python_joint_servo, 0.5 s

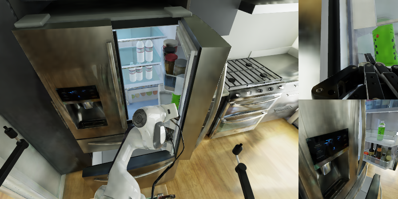R joints -22 -53 -18 -143 -40 144 34, 322 -346 468, 53 -64 -55, 79 61 4, 0. Camera -228 -106 1097, 72 -12 -68, -16 -99 0
arm.servo_j([-0.378, -0.918, -0.321, -2.495, -0.694, 2.519, 0.592])
arm.gripper.move(0.000)

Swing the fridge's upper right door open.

arm.servo_j([-0.342, -0.888, -0.527, -2.490, -0.744, 2.687, 0.409])
arm.gripper.move(0.001)
